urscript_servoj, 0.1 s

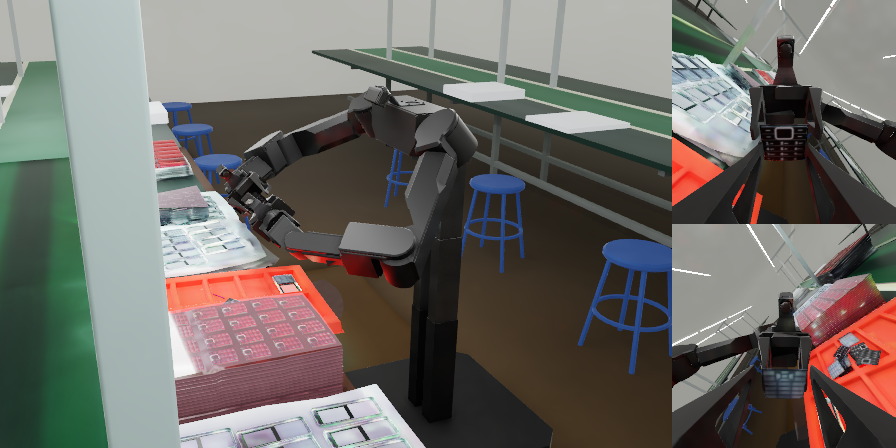R joints -58 39 75 -87 -116 36 29, 546 -20 246, -1 100 -1, 72 0 -70, 64. L joints 49 -35 -66 89 110 -31 -29, 533 -5 228, 1 -100 2, -71 1 70, 47. Torso joints 79. Base. Camera 1006 1656 812, -36 -87 -34, -93 38 0
servoj([-1.0051, 0.6759, 1.3098, -1.5110, -2.0276, 0.6261, 0.5109]) # right
rq_move(92) # right
servoj([0.8486, -0.6098, -1.1554, 1.5534, 1.9133, -0.5434, -0.5067]) # left
rq_move(135) # left
set_torso([0.079])
set_base([0.000, 0.000, 0.0000])

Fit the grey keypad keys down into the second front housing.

servoj([-1.0051, 0.6759, 1.3086, -1.5110, -2.0276, 0.6182, 0.5065]) # right
rq_move(106) # right
rq_move(146) # left
set_base([0.000, 0.000, 0.0005])
